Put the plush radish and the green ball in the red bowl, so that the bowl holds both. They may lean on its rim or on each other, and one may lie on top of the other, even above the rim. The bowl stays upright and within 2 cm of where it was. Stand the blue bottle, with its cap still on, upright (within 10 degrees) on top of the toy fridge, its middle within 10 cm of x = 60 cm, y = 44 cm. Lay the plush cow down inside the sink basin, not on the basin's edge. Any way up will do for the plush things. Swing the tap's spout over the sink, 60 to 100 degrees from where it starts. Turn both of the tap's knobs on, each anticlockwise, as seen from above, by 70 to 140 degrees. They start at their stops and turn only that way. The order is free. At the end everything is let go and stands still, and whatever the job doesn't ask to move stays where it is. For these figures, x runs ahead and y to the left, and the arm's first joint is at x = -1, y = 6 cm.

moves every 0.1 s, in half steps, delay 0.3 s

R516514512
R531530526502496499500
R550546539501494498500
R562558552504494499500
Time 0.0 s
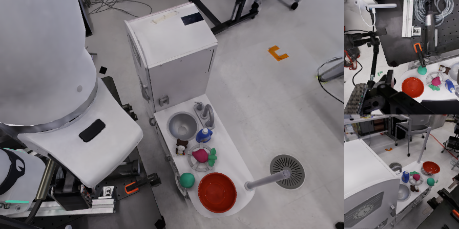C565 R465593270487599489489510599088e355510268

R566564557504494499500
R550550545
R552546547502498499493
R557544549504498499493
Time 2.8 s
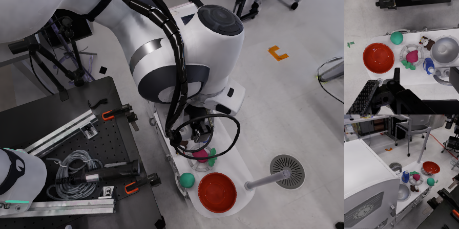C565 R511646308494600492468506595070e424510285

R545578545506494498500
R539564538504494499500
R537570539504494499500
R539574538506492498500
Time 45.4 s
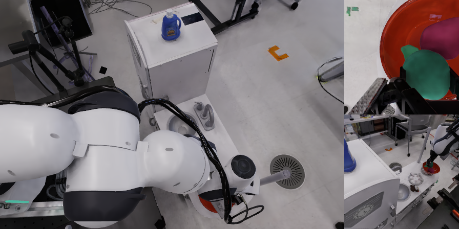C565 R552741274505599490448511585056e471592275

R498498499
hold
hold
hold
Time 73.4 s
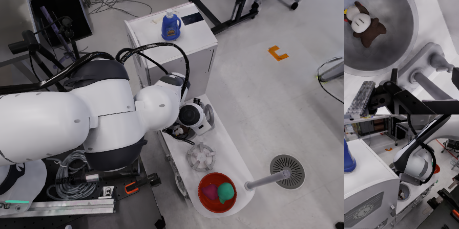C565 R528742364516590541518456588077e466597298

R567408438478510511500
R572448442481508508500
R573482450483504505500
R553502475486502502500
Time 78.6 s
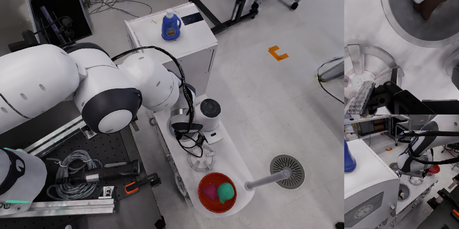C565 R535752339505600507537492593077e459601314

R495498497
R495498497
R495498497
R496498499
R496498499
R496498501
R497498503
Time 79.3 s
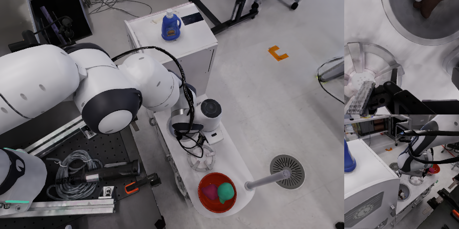C565 R535752339505600507537492593077e459601314

R497496503
R499496502
R501496502
R501496502
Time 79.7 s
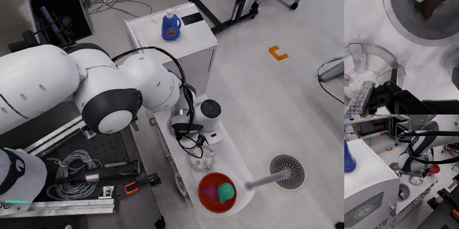C565 R535752338505600507537492593077e459601314

R500496500
R516496504
R531496505499498498500
R546498507501498496500
R557500508
R561508508500498494500
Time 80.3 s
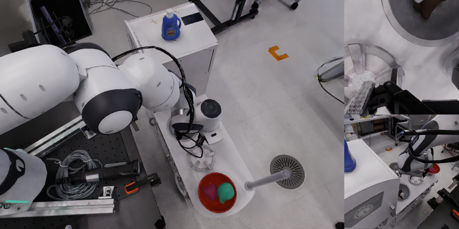C565 R535752339505600507537491592077e460601314

R564516510500496492500
R557524516499496490500
R553528521501496489500
R539528530501496489500
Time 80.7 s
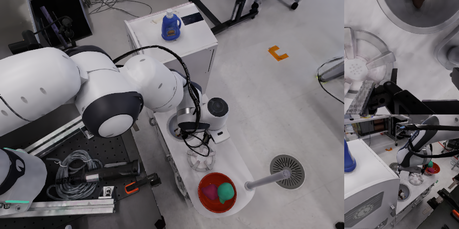C565 R542748340506599509536490593077e460602312

R528528535501496489500
R518526532500496492500
R511522530498496494500
R506520525
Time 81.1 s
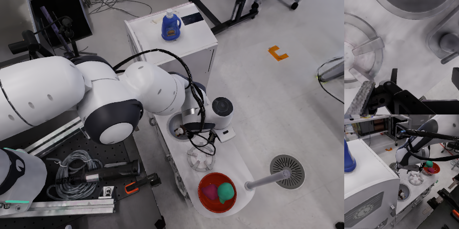C565 R548749342509599510533487593077e459607310

R503518522
R504500511
R507482502e507478502
R501444491501494498500e526418496
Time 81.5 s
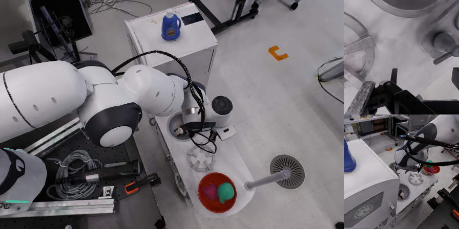C565 R550750345511599511532486594077e458611310

R492406481507492502500
R470376476515480508507
R446354475521468514507
R437366478521468514509
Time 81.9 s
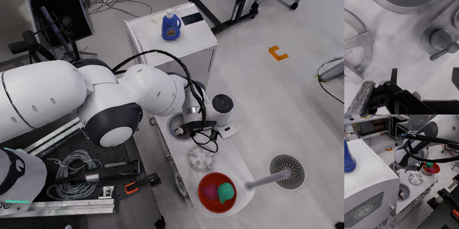C565 R551747345512599512530485594077e460607309

R435388478516470512500
R442432482509480510500
R452470487502486506500
R464496490499492504500
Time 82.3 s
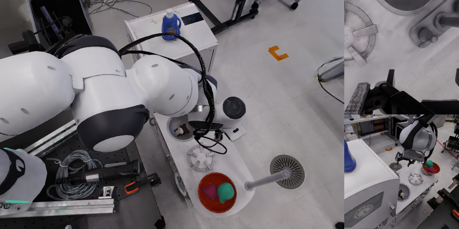C565 R550731343506597522522477595084e466588303

R477508492
R489510491
R497508490
R501504491
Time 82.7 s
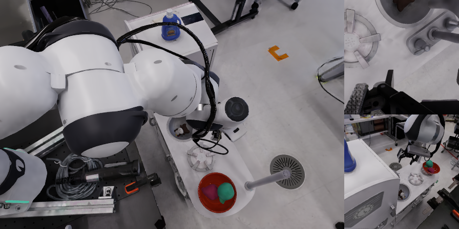C565 R544721342501596527515473595087e468575298

R504502493
R506502492
R505502494
R503502497
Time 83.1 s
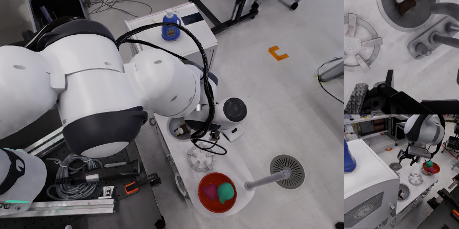C565 R542722342500596527514474595087e468575298

hold
hold
hold
hold
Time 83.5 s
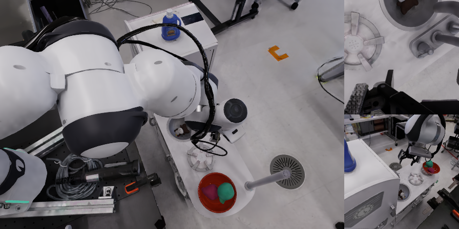C565 R542722340500597526514474596087e468575297

hold
hold
hold
hold
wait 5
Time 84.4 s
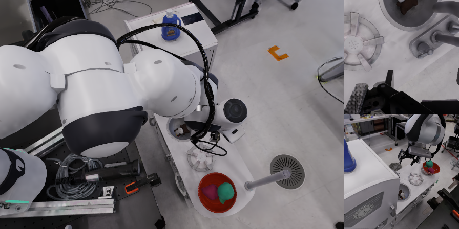C565 R542722341500597526515474595087e468575298

hold
R496518499496506499500
R487536498489512499500
R476564497484522501493
R464586499479530500493
R468582499481528500495
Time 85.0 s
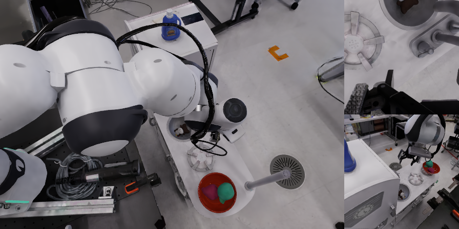C565 R542722340500597526515474596087e468575298

R471588501481528500500
R479584500483528499500
R489572499485524498500
R499568502491518499500
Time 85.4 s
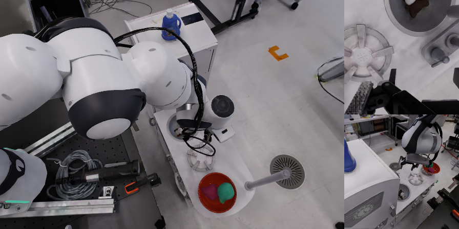C565 R537732339502599516525484596080e465580306

R503564503496514499500
R507560504498512501500
R507554502500510500500
R505548503500508500500
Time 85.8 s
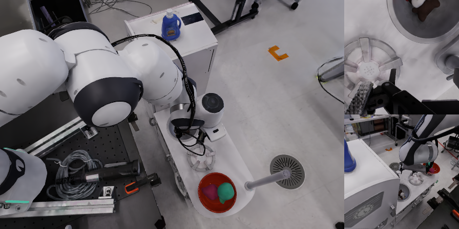C565 R534741339504600508533491594080e462588313

R502542506501506502500
R502538506501506502500
R502538506501506502500
R500538506501506502500
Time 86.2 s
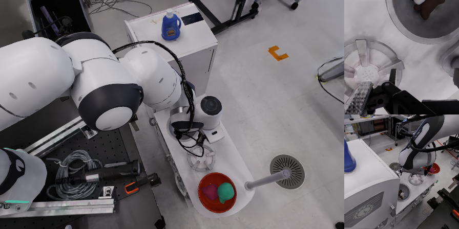C565 R535746338505600507535492593080e461594313

R497538505501506502500
R497532505499506504500
R497524503499506504500
R497520503499506504500
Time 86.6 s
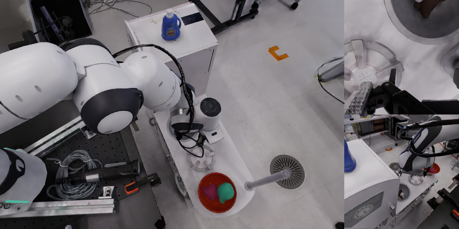C565 R535749339506600507535491593080e461597313

R495516504499506504500
R492516502499506504500
R490516503499506504500
R490516501499504504500
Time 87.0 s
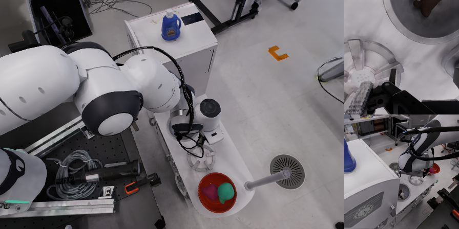C565 R536751339506600507535491593080e460600313

R494512500
R498506499
hold
hold
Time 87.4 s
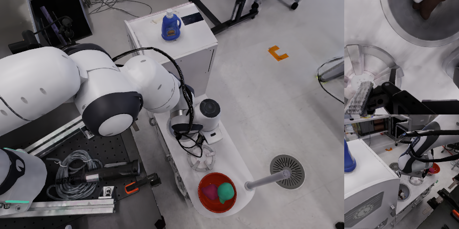C565 R535752339505600507537491592080e460601313

hold
hold
hold
hold
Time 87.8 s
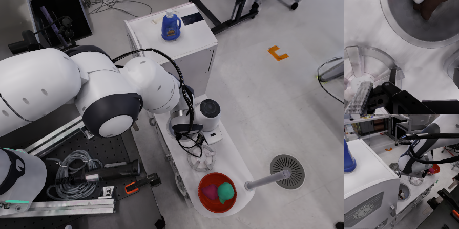C565 R535753339505600507538492592080e460602313

R508498500
R515498502
R524500503502498499500
R528502504
R530506503
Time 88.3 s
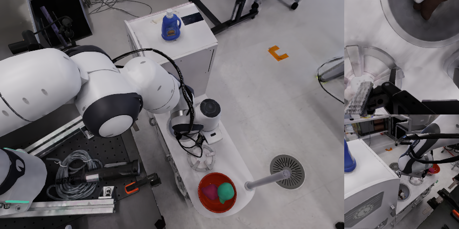C565 R535753339505600507537492592080e460602313

R532508503503498497500
R535508504
R535508506503498495500
R536508508503498495500
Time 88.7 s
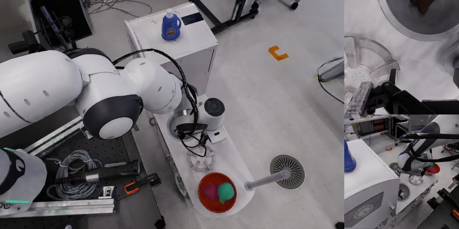C565 R539752340505600507536492593080e460603312

R536508508502498493500
R536508510504498493500
R537508512504498493500
R534506517504498493500
